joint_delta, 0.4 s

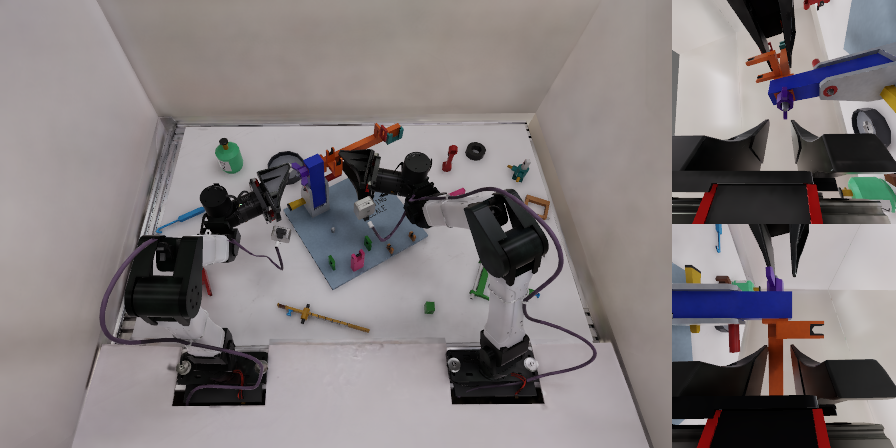R joints 25 115 63 52 -51 -91, 439 27 201, 23 97 1, -1 0 100, 35. L joints -2 94 34 60 59 105, 398 161 207, 49 -87 0, 22 12 -97, 37. Camera -169 41 950, 50 1 -87, -1 -100 -1

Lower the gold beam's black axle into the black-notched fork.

R456484471507490498499 L512492475501518497501
